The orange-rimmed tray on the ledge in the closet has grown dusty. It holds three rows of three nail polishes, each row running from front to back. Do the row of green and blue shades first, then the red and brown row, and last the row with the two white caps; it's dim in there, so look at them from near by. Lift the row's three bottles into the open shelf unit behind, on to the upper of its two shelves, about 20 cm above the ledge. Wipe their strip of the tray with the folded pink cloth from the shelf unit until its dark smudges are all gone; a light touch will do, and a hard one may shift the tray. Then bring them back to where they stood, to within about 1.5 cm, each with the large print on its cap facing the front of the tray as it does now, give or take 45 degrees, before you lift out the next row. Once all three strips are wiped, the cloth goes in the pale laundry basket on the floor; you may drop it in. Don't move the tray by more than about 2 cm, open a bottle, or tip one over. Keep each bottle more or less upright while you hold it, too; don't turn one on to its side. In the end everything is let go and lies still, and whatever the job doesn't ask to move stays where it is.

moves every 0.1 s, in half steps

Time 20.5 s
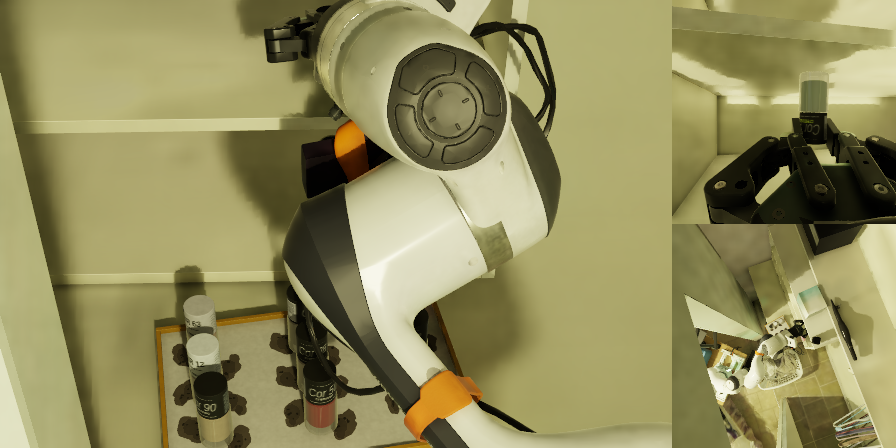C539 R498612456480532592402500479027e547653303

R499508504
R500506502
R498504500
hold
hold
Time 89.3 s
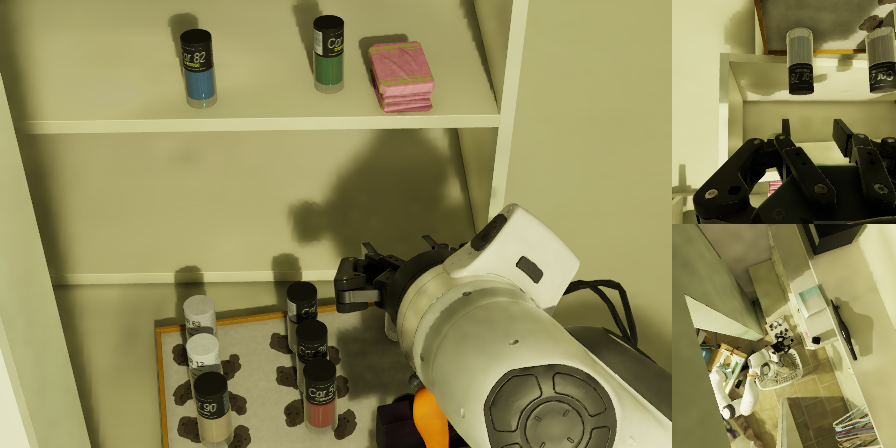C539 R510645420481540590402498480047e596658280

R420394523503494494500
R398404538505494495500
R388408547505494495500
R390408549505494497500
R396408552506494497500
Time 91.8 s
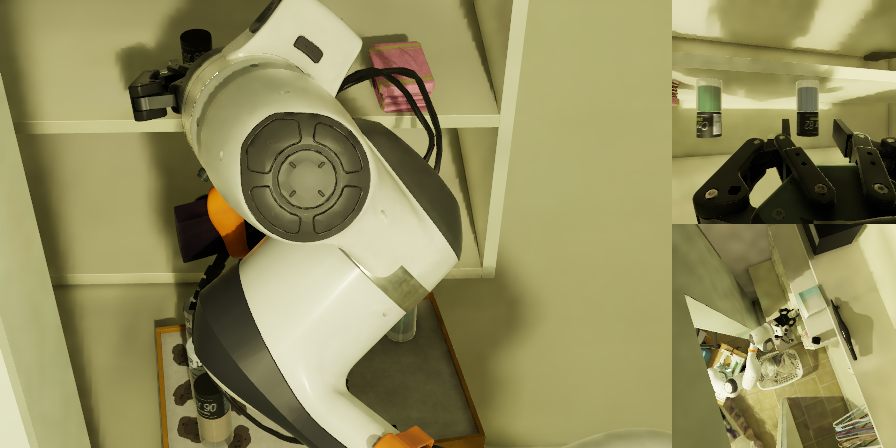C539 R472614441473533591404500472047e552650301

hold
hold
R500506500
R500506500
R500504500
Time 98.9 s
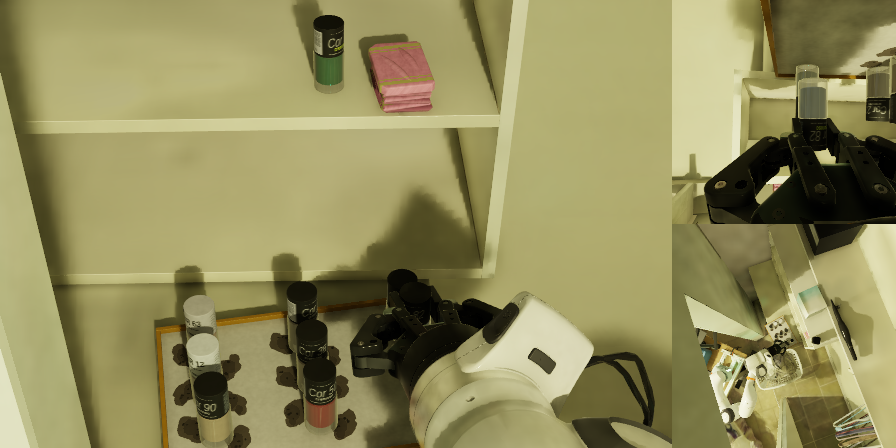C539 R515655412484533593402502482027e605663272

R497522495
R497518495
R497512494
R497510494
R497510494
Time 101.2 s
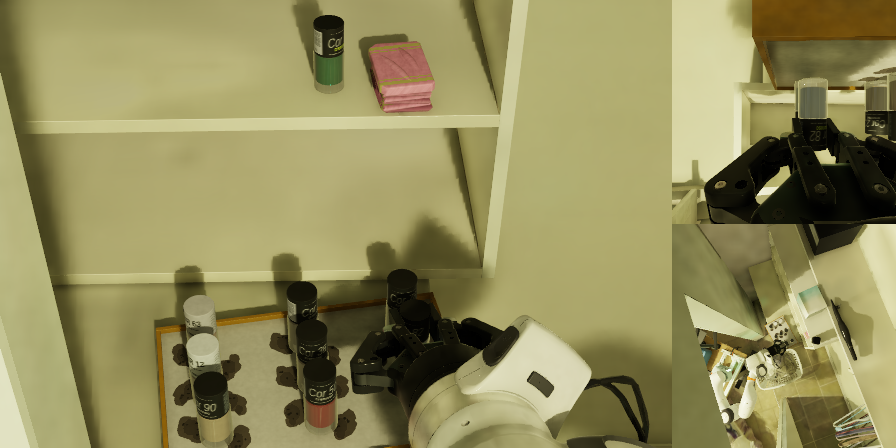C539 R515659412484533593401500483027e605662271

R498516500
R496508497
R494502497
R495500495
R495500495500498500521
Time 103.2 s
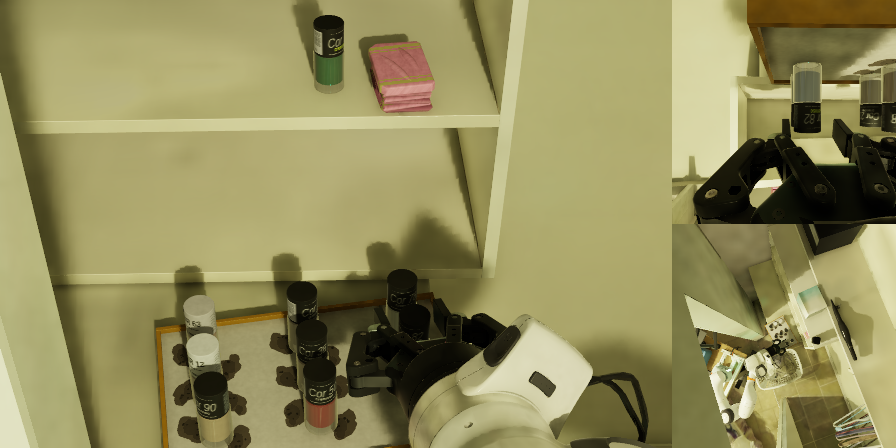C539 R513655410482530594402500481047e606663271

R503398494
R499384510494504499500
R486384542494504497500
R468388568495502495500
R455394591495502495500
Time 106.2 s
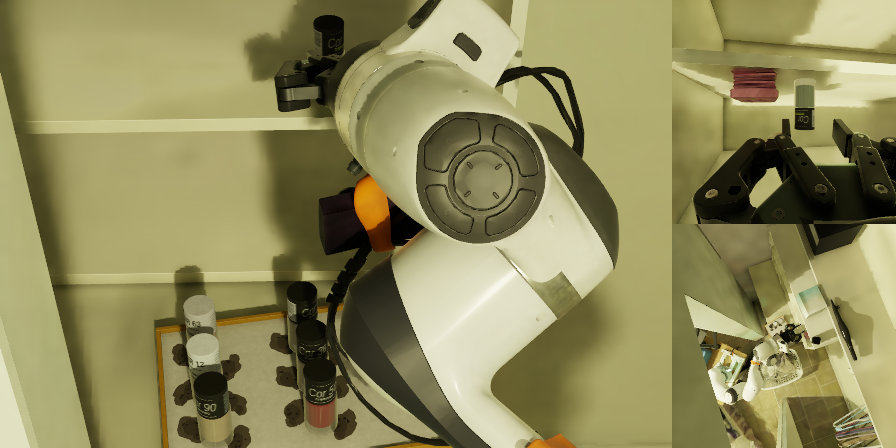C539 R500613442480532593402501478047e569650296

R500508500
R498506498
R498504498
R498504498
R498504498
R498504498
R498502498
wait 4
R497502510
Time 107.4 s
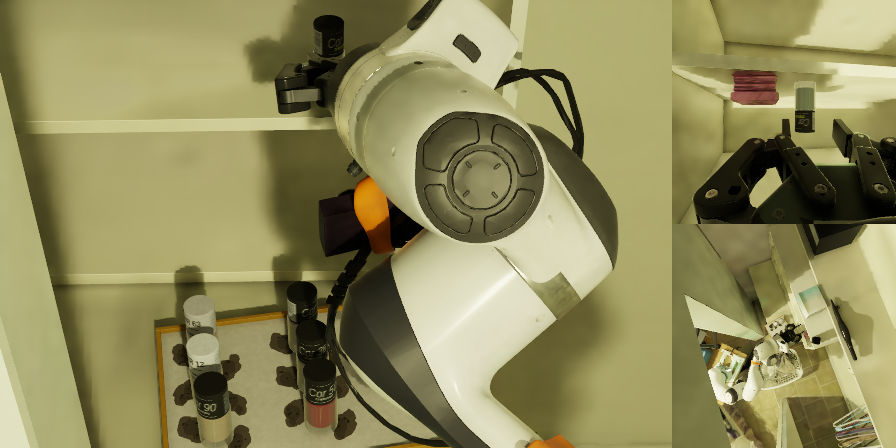C539 R500614442480533592402500478047e569650296

R495504524
R490504541
R490502557
R488502569
R490500575
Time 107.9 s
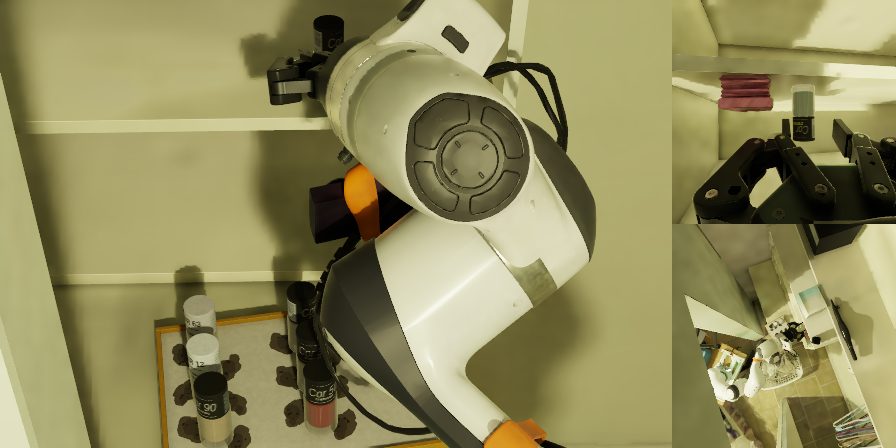C539 R498616448478534592403499478047e563652300

R492496570
R495494562
R502490545506502497500
R508486531506502497500
R511484522508502497500
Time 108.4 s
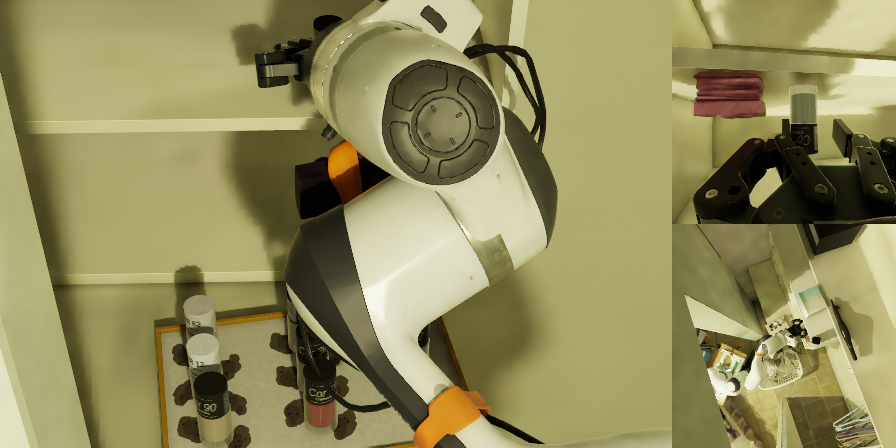C539 R496617455479535591403498478047e551654303

R512486516508500497500
R510486514508500497500
R509488511508500497500
R505492509506500497460
R501494506504500499460
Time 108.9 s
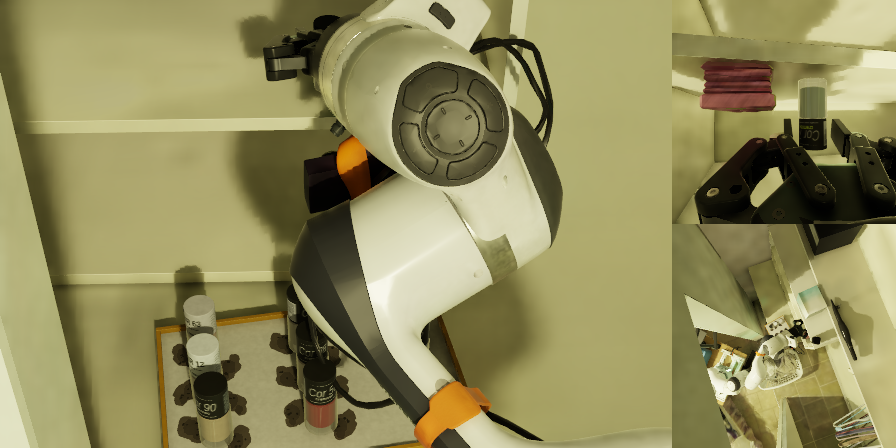C539 R497616456479533592403500478039e550654304

R500496502502502498460
R500496500500502500466
R500498498500502498473
R502498498500502498473
R502498498500502500473
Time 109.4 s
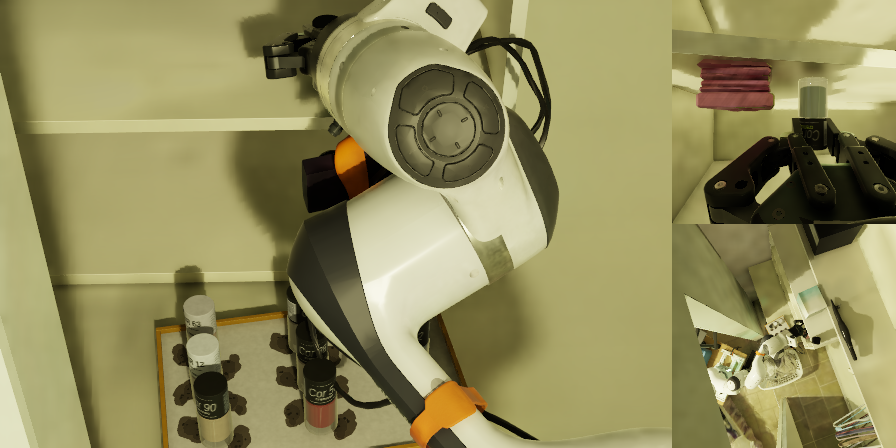C539 R497616457479532592403500478027e549654304

hold
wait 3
R503486492
R506472487
R511454463
R516444444
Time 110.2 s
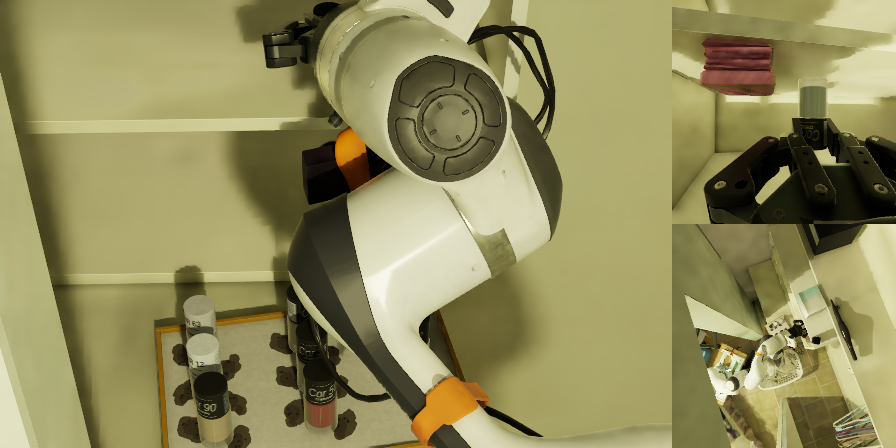C539 R497611455480530593402501478027e551652302

R519460418
R520482402494500501490
R519502392494498501490
R522522388494498501490
R520532384494498501490
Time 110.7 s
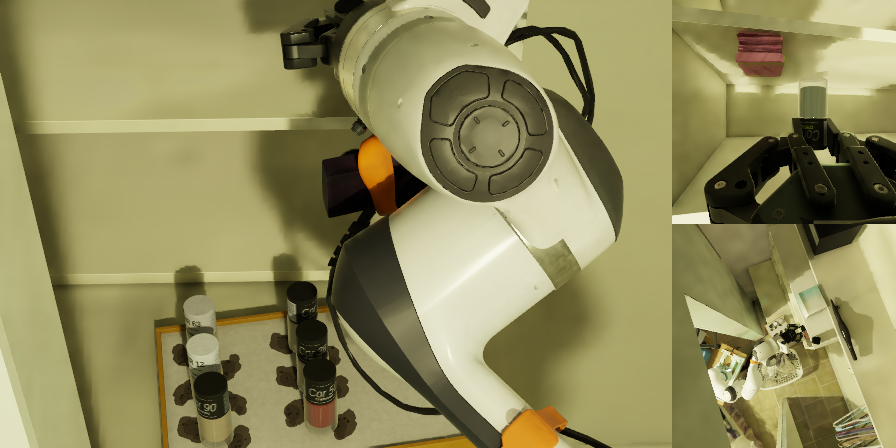C539 R502605441481530593402501480027e567648296

R521534380494498501490
R511526405494498501490
R513530405
R515534403
R520538396497500504490
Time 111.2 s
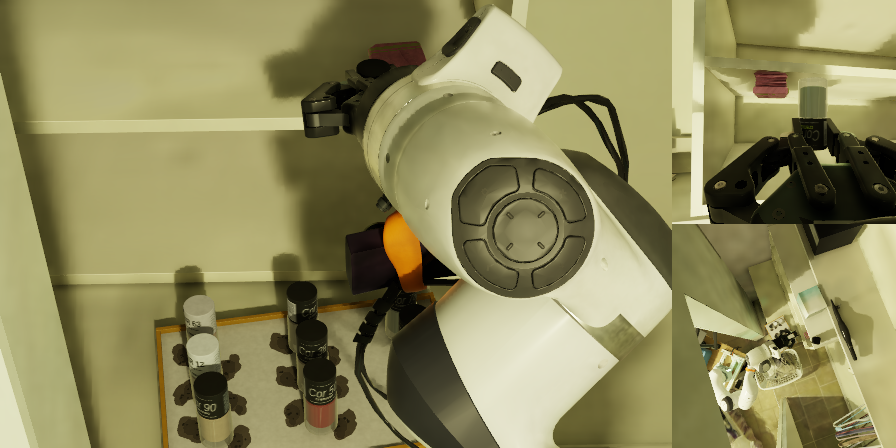C539 R506612428482532593402502480027e582647286

R518526414
R522526412
R523526408
R526530401501500504490
R522516416
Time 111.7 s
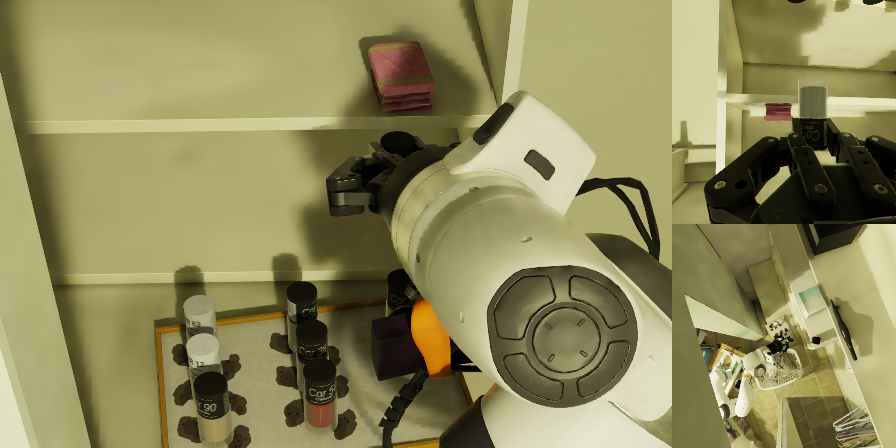C539 R511621416483534592402501481027e593649277

R522518414
R522522412504502503490
R525528405
R524542412506502503490
R523550420508502503490
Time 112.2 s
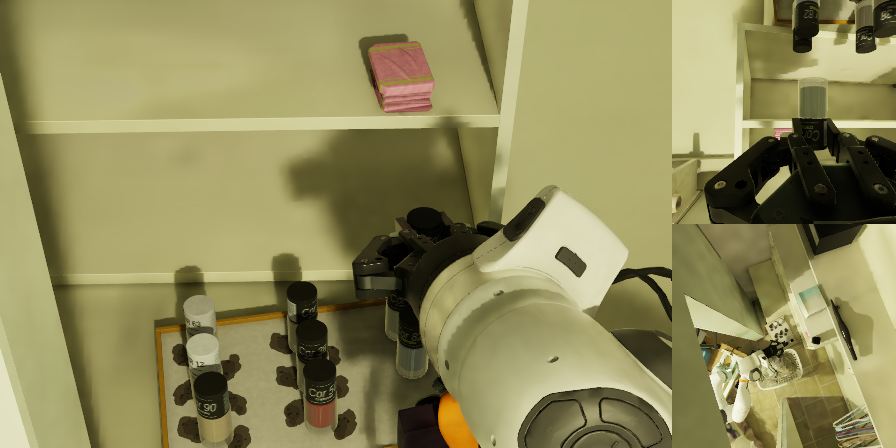C539 R516631406485535592401501483027e602652268

R517550432508500503490
R507556450507498505490
R498556467507498505490
R491546477507496505490
R486534482509496505490
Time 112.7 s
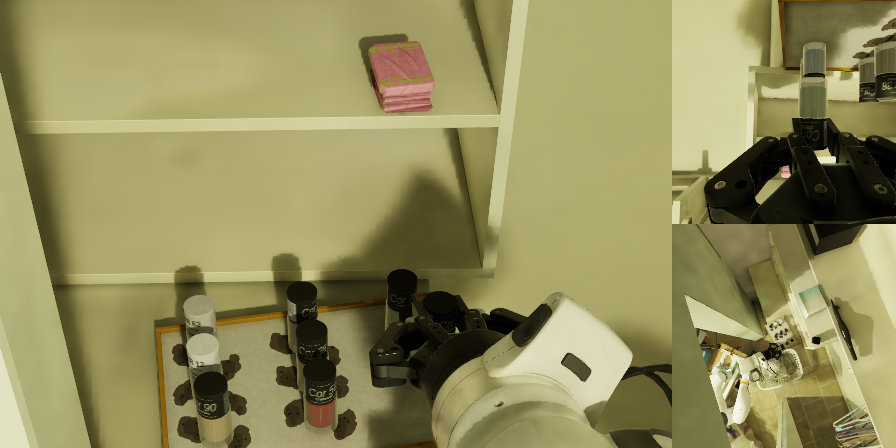C539 R518649402487537592401502485027e608658263

R486520484509494505490
R488508484511494506490
R488498484511494506490
R488490482511496506490
R489480480509496505490
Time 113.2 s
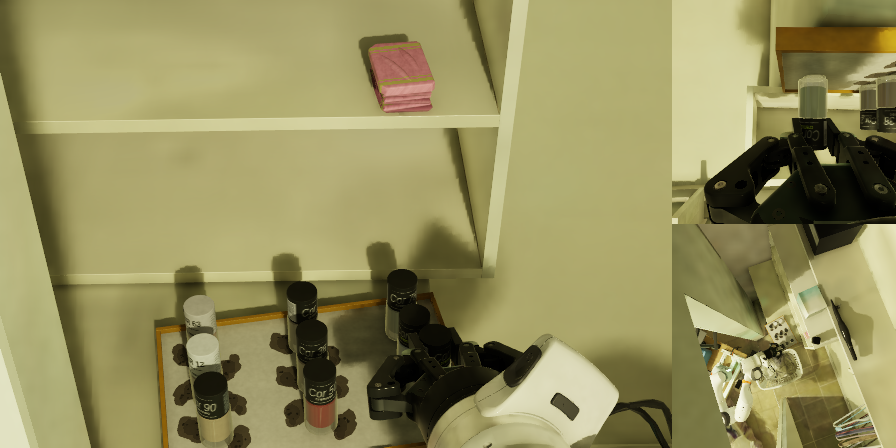C539 R518658403487537592401502485027e609662264

R489476480509496505490
R489476480509496505490
R488478482511496506490
R488480482511494506490
R488476482511494506490
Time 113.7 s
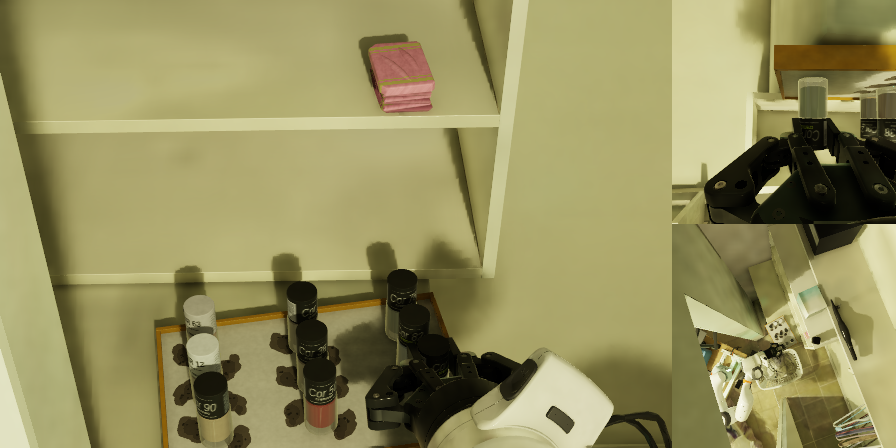C539 R518661403487536592401502485027e609663264

R489472480509494505490
R489472480507496505490
R489472480507496505490
R489472480507496505490
R489472480508496503490
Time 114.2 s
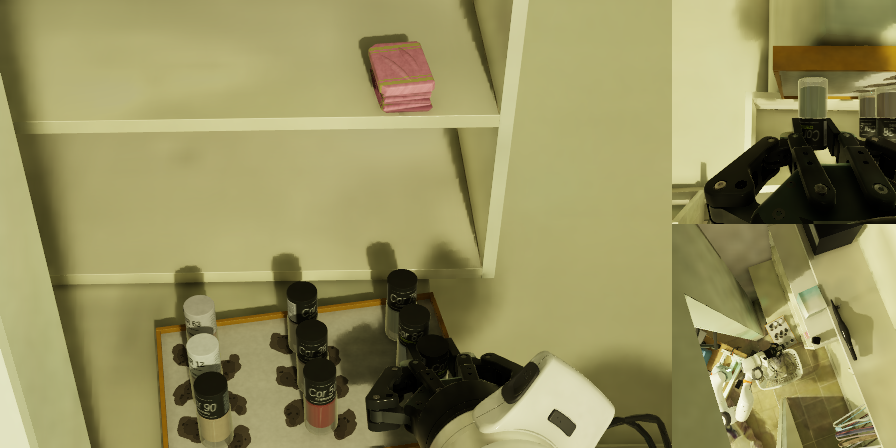C539 R518661403486535592401501485027e609663264

R490472483508496503490
R494474485506498503490
R499478492
R501486496
R500494500
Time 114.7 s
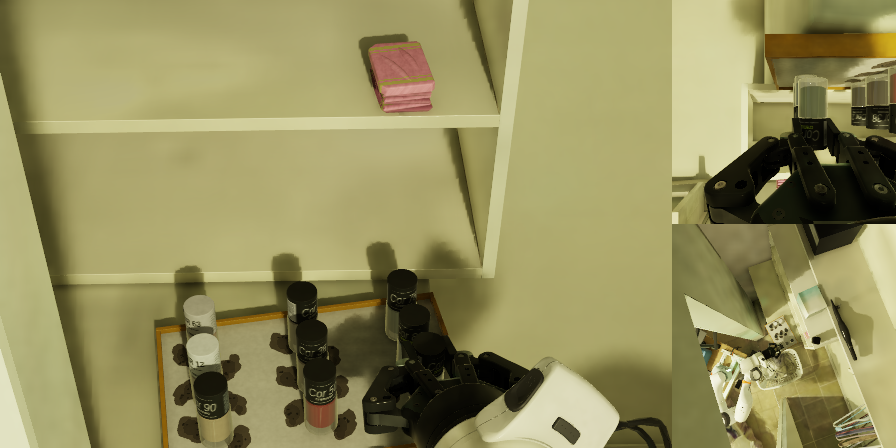C539 R517657401484533593401500483027e610663262

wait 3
R500508502
R500516502
R500524502
R500530502
R500526502
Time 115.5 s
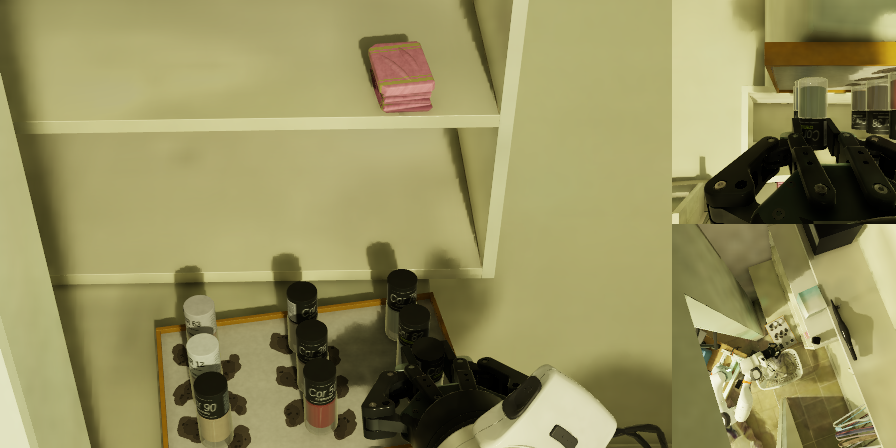C539 R517659401485532593401500484027e610664263

R500518502
R500510502
R500506502
R500506502500498500520
R500506502500498500520
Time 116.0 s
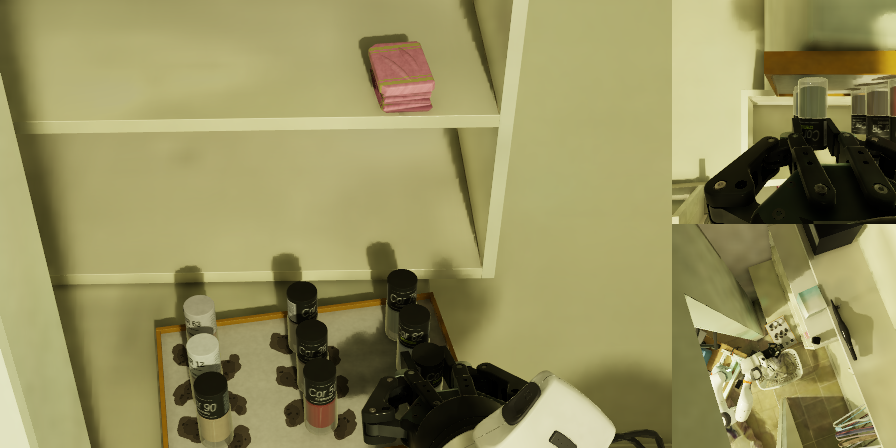C539 R516660401484532593401500483030e611665263

R500504502500500500520
R502502500500500500513
hold
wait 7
R501490492
R502478484
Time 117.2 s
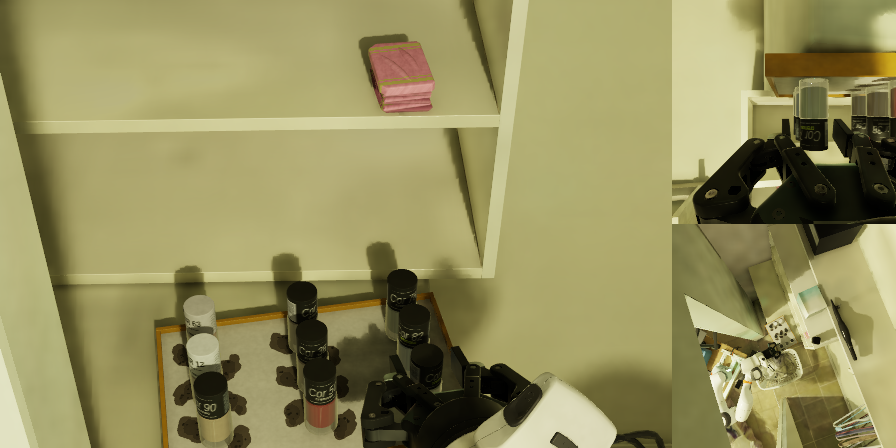C539 R517660401484532593401500483047e611665262

R506458471
R506442456
R508444455
R508456459497500495500
R496478469495502493500
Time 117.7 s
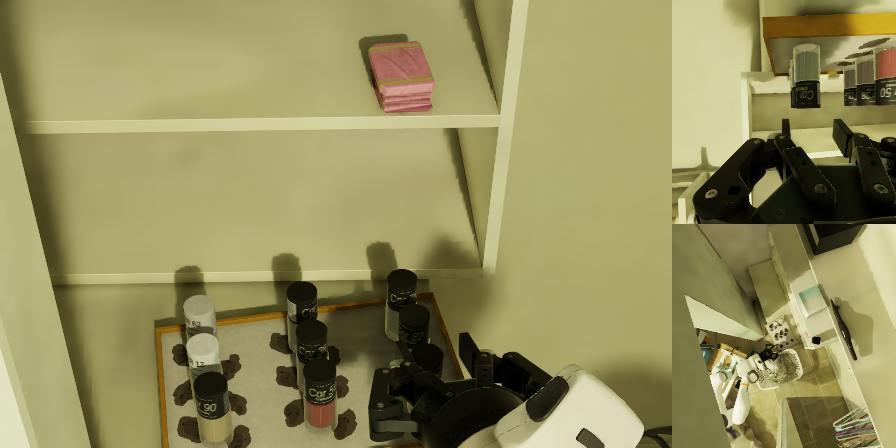C539 R517651395482529594402497482047e612663258

R483492477493502491500
R462500481491502491500
R446500482489502490500
R434498483489504490500
R428494482489504492500
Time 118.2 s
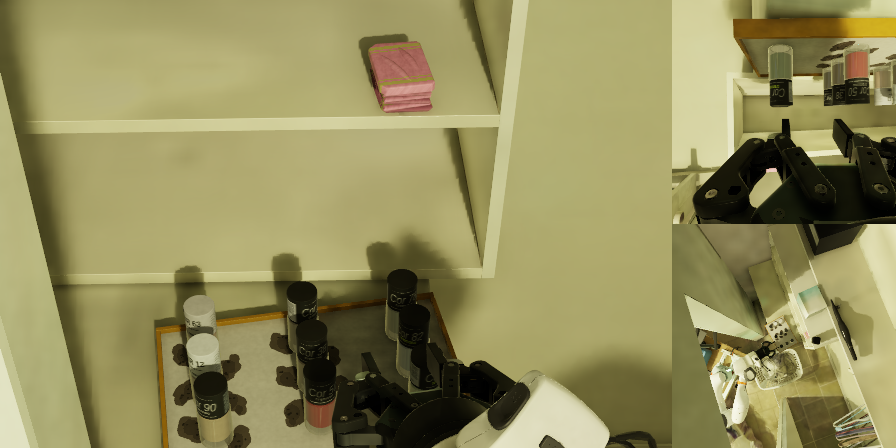C539 R510650392481531593402498480047e611661260

R430494482491506493500
R440494484491506495500
R455494488491508495500
R467494491493508495500
R475494494493508495500
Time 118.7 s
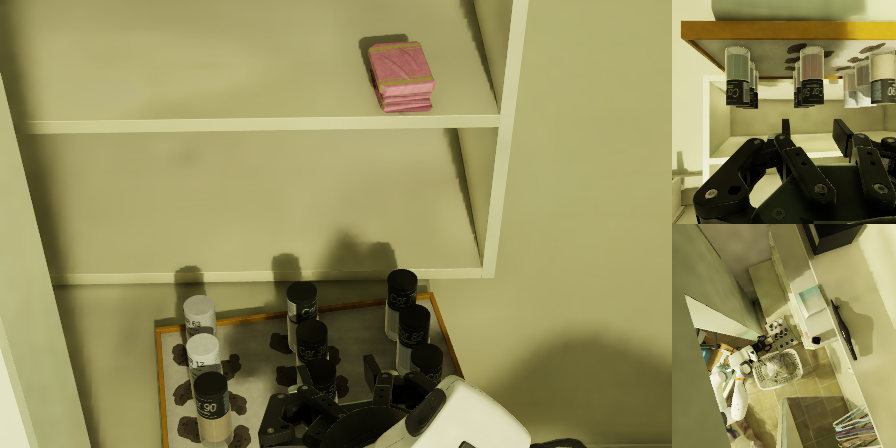C539 R498650388480534592402499479047e606656264

R484494498495508495500
R492500503494508497500
R499504508494506497500
R501508510494506497500
R502514514494506497500
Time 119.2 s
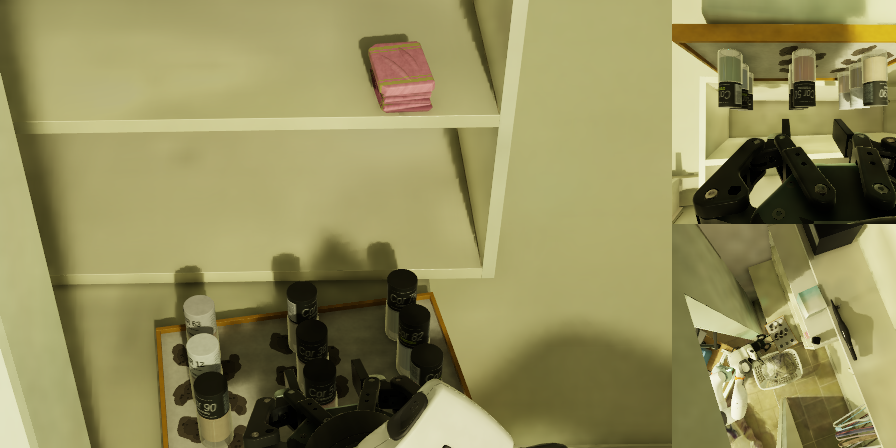C539 R496651388481535592402499480047e605654265

R500516514496506497500
R500512514496506497500
R498506512499506496500
R499500510499504496500
R499496510499504496500
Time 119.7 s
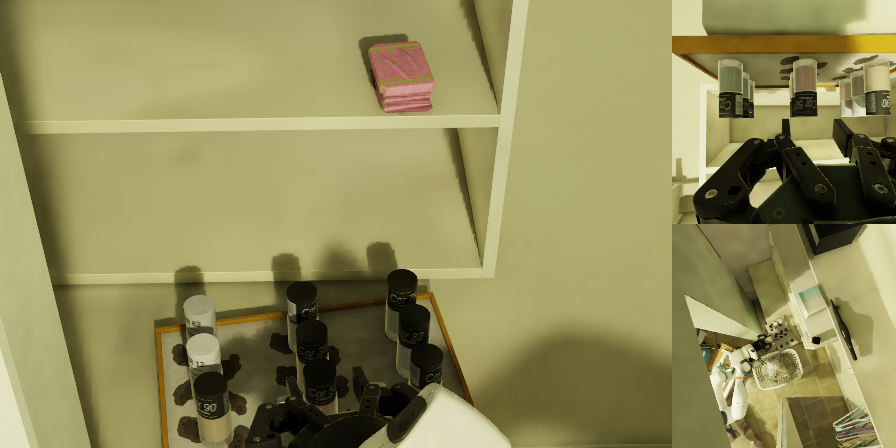C539 R496653388481537591402499480047e605655266

R499494510499506496500
R499494510499506496500
R499496508e490494511
R499496506e493496507
R502498502
hold
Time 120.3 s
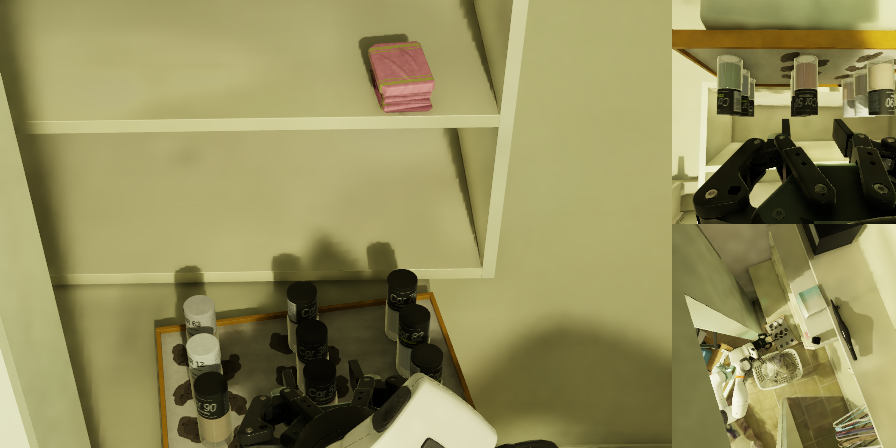C539 R495653390484537591402501483047e603653267

R504498499
R505500497
R503500496
R503500496
R501502496
R501502496
R501502496
R501504496
R503504496
R503502496
R501502496
hold
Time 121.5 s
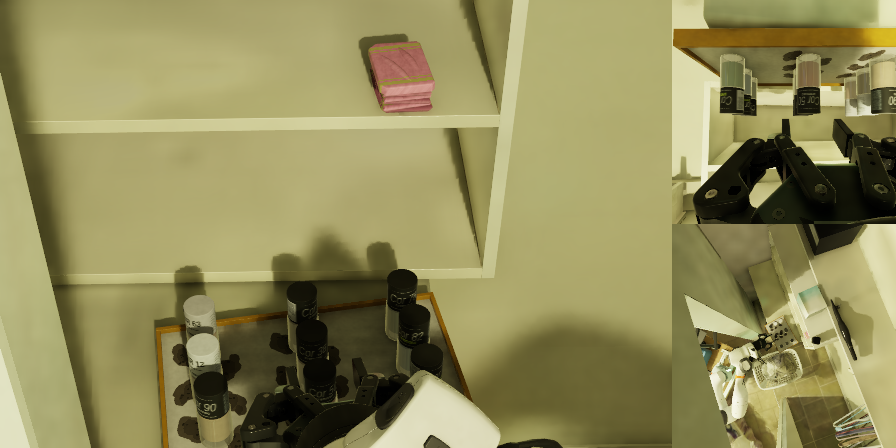C539 R496652390485538591401500483047e603653267

hold
hold
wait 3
R499508510
R497518520
R493530535
